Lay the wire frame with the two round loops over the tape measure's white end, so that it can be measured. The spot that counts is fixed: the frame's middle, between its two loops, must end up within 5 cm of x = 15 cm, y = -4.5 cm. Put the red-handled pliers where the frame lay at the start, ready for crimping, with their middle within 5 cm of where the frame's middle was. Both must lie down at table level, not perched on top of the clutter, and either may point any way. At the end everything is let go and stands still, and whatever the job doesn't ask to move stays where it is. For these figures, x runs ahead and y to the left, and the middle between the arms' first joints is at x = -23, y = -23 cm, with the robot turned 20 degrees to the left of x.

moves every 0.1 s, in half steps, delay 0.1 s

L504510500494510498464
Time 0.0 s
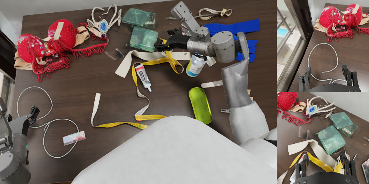C567 R527671376440559554567500574073e591660269 L409670304467558575591500540073e451661185

L506520500489520496464
L503530499482528497475
L504536500476536495493
L503538497474540496500e378418493
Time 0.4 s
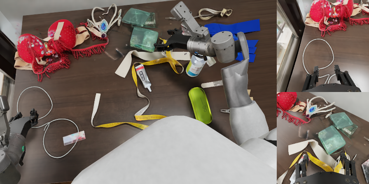C567 R527671376440559554567500574072e591660269 L412675304483566573597499524038e440655184

L499538497474538501500e380404500
L498540495473538504500
L503540497473540502500
L500538500474540505500
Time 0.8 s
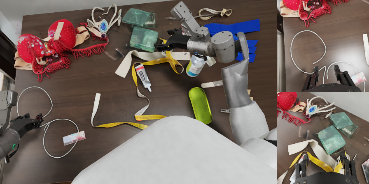C567 R527671376440559554567500574072e591660269 L415683304504579562600499495037e420639186

L500538500476540508500
L502538501477540508500
L502536501477538510500
L502532501479532511500
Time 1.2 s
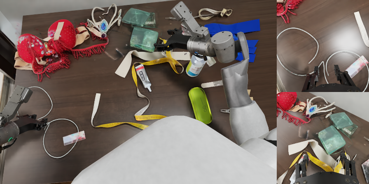C567 R527671376440559554567500574072e591660269 L417691303516587547595499469037e411629194

L505526504484530509500e483468554
L503518503489522506500e488474541
L497512501491514507500
L501506503495508502500
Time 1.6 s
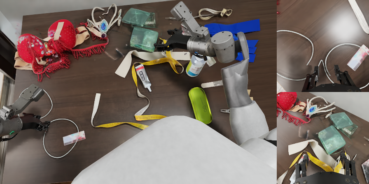C567 R527671376440559554567500574072e591660269 L417697303518593531586500450037e407623204

hold
hold
hold
hold
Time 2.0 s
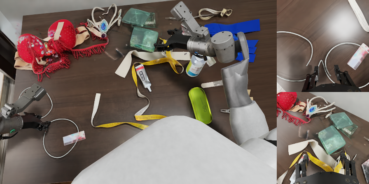C567 R527671376440559554567500574072e591660269 L418697303519594529585499448037e407622206

L499522502
L500542500
L501556496
L503556497500502500500
L503544497
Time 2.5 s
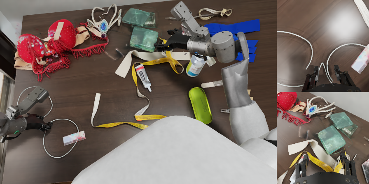C567 R527671376440559554567500574072e591660269 L417705304518594530585500447037e408625207

L502534494
L501522496
L501516496
L501510498
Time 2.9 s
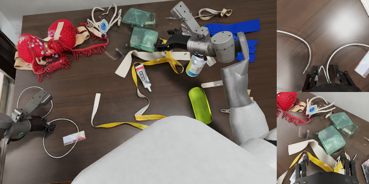C567 R527671376440559554567500574072e591660269 L418710303519594530585500447037e410627208

L501506498
L501504498
hold
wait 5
L500500500500500500463
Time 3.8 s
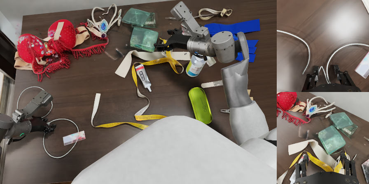C567 R527671376440559554567500574072e591660269 L418711303519594529585500447037e410627208

L500500500500500500463
L500500500500500500476
L500500500500500500496
hold
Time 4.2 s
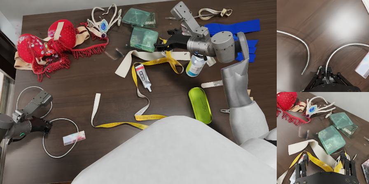C567 R527671376440559554567500574072e591660269 L418711303519594529585500447005e410627208

hold
L500482500
L500466500
L503442503
L508430507
L512440509
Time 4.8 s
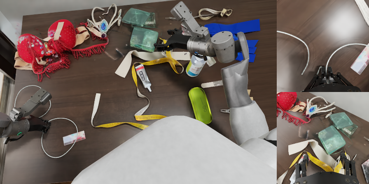C567 R527671376440559554567500574072e591660269 L419704303519594528585499447005e409625207

L513456510
L509476506
L503486503
L499494502
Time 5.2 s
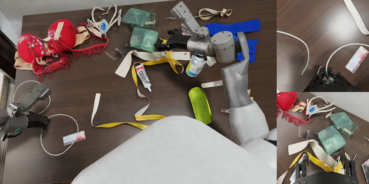C567 R527671376440559554567500574072e591660269 L421698304518594529584500446005e408623207

L497494501
L497494501
L497494501
L497496501
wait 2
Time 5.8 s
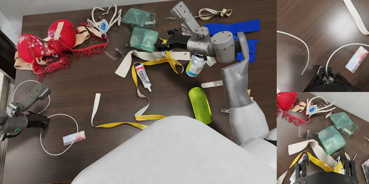C567 R527671376440559554567500574072e591660269 L421697304519594529585500447005e408623208

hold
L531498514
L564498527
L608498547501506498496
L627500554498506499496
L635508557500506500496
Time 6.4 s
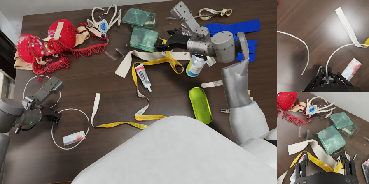C567 R527671376440559554567500574072e591660269 L431697309518594529585500447005e410626212

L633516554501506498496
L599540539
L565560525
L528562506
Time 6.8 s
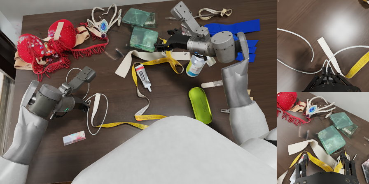C567 R527671376440559554567500574072e591660269 L456701320519594529583500444003e419635227

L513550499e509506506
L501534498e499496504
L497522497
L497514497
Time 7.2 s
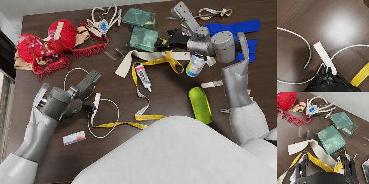C567 R527671376440559554567500574072e591660269 L459709321520594529583500444004e422638228

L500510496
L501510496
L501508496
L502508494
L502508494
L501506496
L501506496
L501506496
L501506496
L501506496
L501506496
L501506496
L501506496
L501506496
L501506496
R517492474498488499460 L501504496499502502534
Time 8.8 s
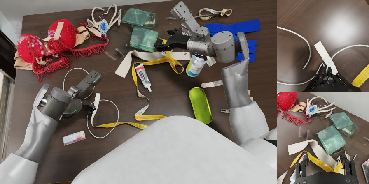C567 R527671376440559554567500574072e592660269 L458709321520594529583500444003e422638228

R534484447499478497460 L501504496499502502534
R566484425500470494462 L501500498500500500526
R578486404498462493481 L499498502500500500507
R597502405497462492492 L499474502
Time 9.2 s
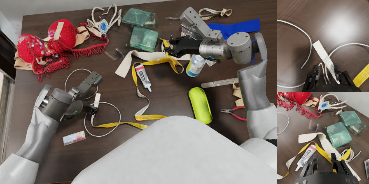C567 R533667363431560541552501586028e603655265 L459711321519594528583500444035e422637228

R602516409497466492500 L499452502
R608534416497472490500e583422436 L474418505503504499500
R609540420497476490500e577416436 L448398506503506499500e444418500
R614554422495482490500 L406402509503508503500e437394497
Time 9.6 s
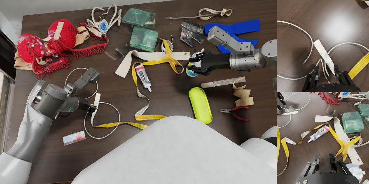C567 R552670345425562523529499596023e618643253 L457700320521594527582498442035e418632228

R611554425495488491500 L385416509502514505500
R609556431496496494500e525440437 L369428505500512504500
R608556433498500495500e525434441 L367430506502512505500
R613564430495506491500 L369432507503512503500
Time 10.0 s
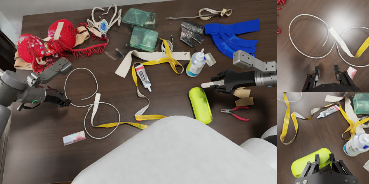C567 R570678332426565516520499598023e625633242 L439686321524594525576498435035e409614227

R609564435495510491500 L369432505501512503500
R606564436496516494500e502454451 L381438503501510503500
R604562438498520495500e506448457 L395444504501508503500
R596560436494518493500 L424458502
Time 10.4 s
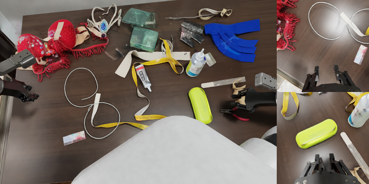C567 R594692319431569521527498596023e626623231 L413672321526594524569499427035e406602227

R583552447495518496500 L447468505499504502500e504462517
R560538463497514497500e507470488 L475484503e502466511
R543528472497512497500e516462498 L485492500
R523516479496504499500
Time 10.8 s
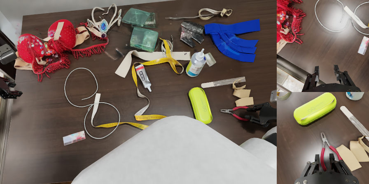C567 R609701310435571527538499593023e626618226 L404667321526594522567499426035e407596230

R508506490
hold
hold
hold
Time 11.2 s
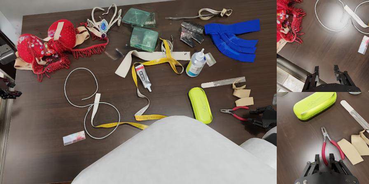C567 R611702308436572527539500592023e627616226 L403667321525594522567500426035e407596230

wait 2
R483510506
R464518514500502500500
R467534513
R483548506500504500500e503512514
R494544504e508506518
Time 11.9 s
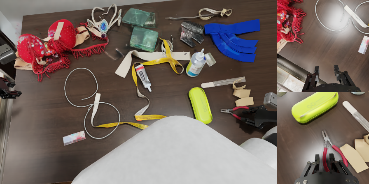C567 R606707310436572528540500592023e626618227 L403667322525594523567500426035e407596230

R496532499
R500522500
R499514502
R500506504
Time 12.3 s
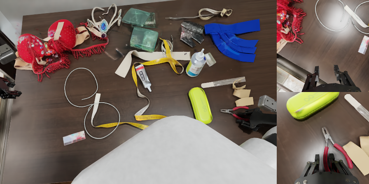C567 R605713310437572528541501591023e627619230 L403667322525594523567500426035e407596230

hold
hold
hold
hold
R500502500502500501477
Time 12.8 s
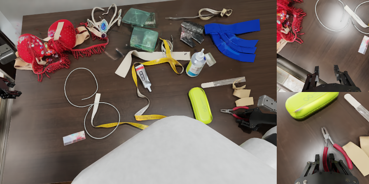C567 R605713310436572528541500591023e627620230 L403667322525594523567500426035e407596230

R500504500500500500477
R499484491500500500487
R498464484500500500490
R496430488500500500490
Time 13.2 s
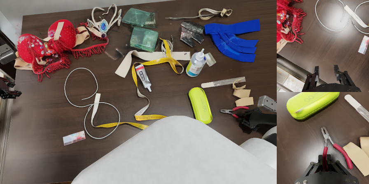C567 R605712309436572528541500591010e627618229 L403667322525594523567500426035e407596230

R491410494501500498490
R485424500
R480446501
R487472499
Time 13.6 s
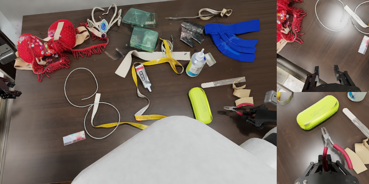C567 R603699309437572529542500591010e627611223 L403667322525594523567500426035e407596230

R496488499
hold
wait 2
R469494503501492503490
R437492503502486505490
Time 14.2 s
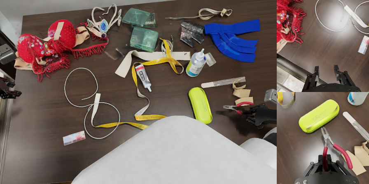C567 R601695309437572528541500591010e627609222 L403667322525594523567500426035e407596230

R397490505503478508490
R377488508503474508490e500532517
R363484509503474510490e502538527
R361482510502474511490
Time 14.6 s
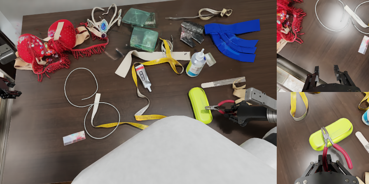C567 R584694309431570521529500596010e627612224 L403667322525594523567500426035e407596230

R362484508503474510490
R362486508503476508490
R361486504503478508490
R362486502502480507490
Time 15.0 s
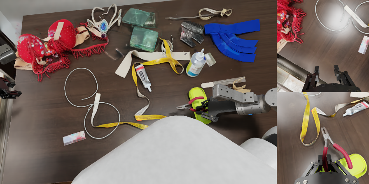C567 R554691311425565508511500599010e629620235 L403667322525594523567500426035e407596230

R360488501502482507490
R360488501502482507490
R361488497502484505490
R361488497502488505491
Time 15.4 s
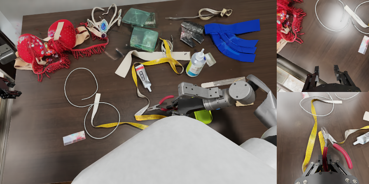C567 R531690311422563500501501600010e628630248 L403667322525594523567500426035e407596230

R360490495502492505491
R360492495501492503491
R360494490
R359494492502498501491
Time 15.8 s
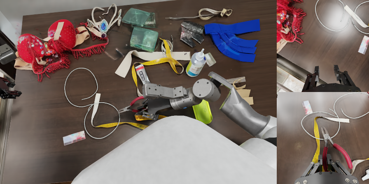C567 R501690310422563496495501600010e616645264 L403667322525594523567500426035e407596230

R359496486502502501491
R360496484502504501491
R362502478501506498491
R361504478501506496491
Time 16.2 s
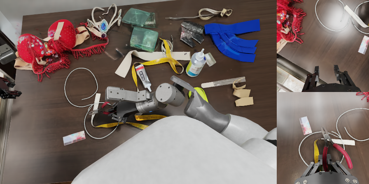C567 R474692308424564499498500600010e595658271 L403667322525594523567500426035e407596230

R362504474500508496491
R363504477500510496491
R364508475500512496491
R364510475498514493491
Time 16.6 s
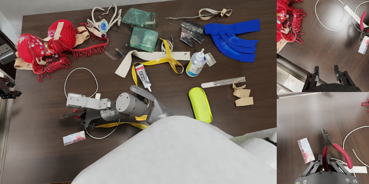C567 R448694304427568505507500600010e570663271 L403667322525594523567500426035e407596230

R375530473498514493491
R385548476498514493491
R430568481498508495491e450482545
R467572502504502495491
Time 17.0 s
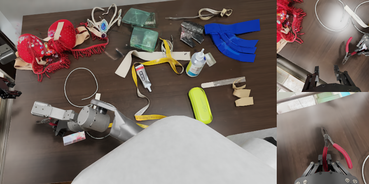C567 R425701299430571511517502599009e548660269 L403667322525594523567500426035e407596230

R494562504
R498540499
R498522499e504498523
R498516499e504496529
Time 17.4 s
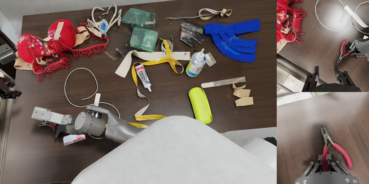C567 R422712299431572512518501598009e546659273 L403667322525594523567500426035e407596230

R500508506
hold
hold
hold
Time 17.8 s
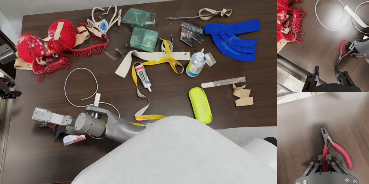C567 R422713299431572512518501598009e546659276 L403667322525594523567500426035e407596230

R502502501502500501518
R502502501502500501518
R500502500500500500515
R501502498
hold
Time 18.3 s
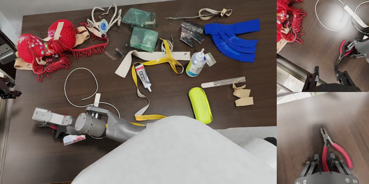C567 R422713300431571512518500598026e546659276 L403667322525594523567500426035e407596230

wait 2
R501480498
R503460499
R510428502
R523410501e524502520
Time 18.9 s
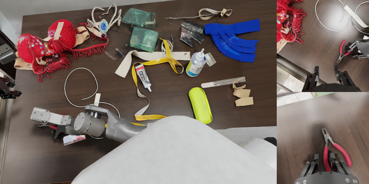C567 R423708298432572512517500598026e547659276 L403667322525594523567500426035e407596230

R532416500e532504521
R537430497
R534450496
R525462497
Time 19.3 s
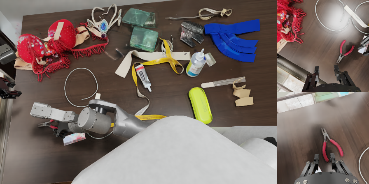C567 R430694297432572512517500598026e553660278 L403667322525594523567500426035e407596230

R512480503
R502490505e504498512
R500496506e501498513
R498494506
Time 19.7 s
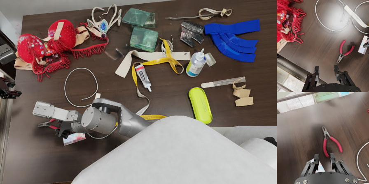C567 R433692297432572511518501598026e555661278 L403667322525594523567500426035e407596230

R497494501
R497494503
R497496501
hold
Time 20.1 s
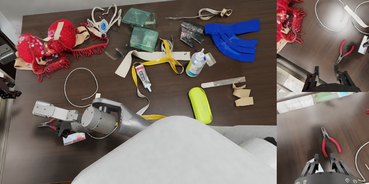C567 R432691297431572512518500598026e555660279 L403667322525594523567500426035e407596230

hold
hold
hold
hold
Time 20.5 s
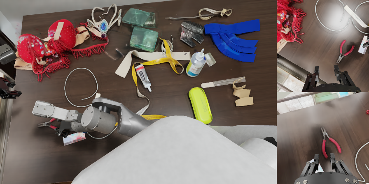C567 R432691297431572512518500598026e555660279 L403667322525594523567500426035e407596230

hold
hold
hold
hold
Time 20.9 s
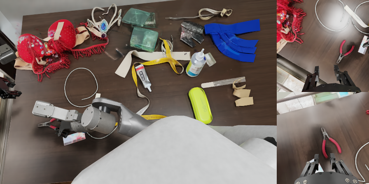C567 R432691297431572512518500598026e555660279 L403667322525594523567500426035e407596230

hold
hold
hold
hold
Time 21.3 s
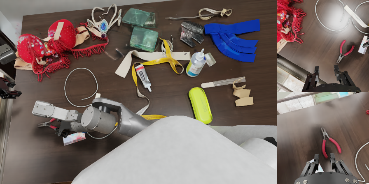C567 R432691297431572512518500598026e555660279 L403667322525594523567500426036e407596230

done
